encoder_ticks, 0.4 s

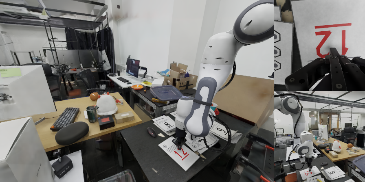R joints 7 55 -1 -125 1 179 15, 468 48 29, -2 -1 -100, 18 98 -1, 0. Camera 241 588 615, 72 -60 -36, -64 -77 0
2130,2668,2032,622,2056,4082,2217,0

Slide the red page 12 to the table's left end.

2130,2707,2034,648,2057,4106,2218,0
